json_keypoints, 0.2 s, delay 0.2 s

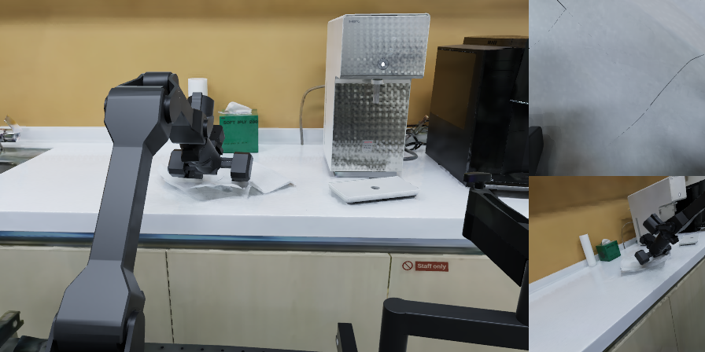R 621 -33 24, 76 -13 -64, -17 -99 1, 86. Camera -340 -186 344, 95 4 -31, 5 -100 0
{"arm": {"points": [530.0, -17.1, 100.6, 629.8, 19.4, 23.6, 612.1, -85.1, 24.1]}}

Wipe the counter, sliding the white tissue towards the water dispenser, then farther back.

{"arm": {"points": [529.4, -22.8, 98.4, 629.0, 13.0, 21.0, 611.6, -91.5, 22.7]}}
